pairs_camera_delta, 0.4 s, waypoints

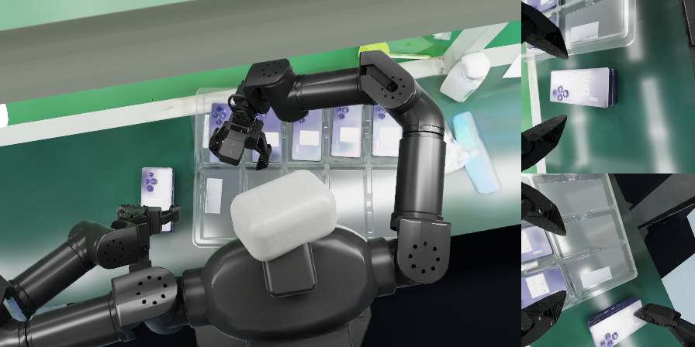R -57 -23 1608, -13 54 83, -95 -31 5, 92. L -268 81 1616, -1 -18 98, -100 -1 -1, 92. Camera 1700, 0 -16 -99

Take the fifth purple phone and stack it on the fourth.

done
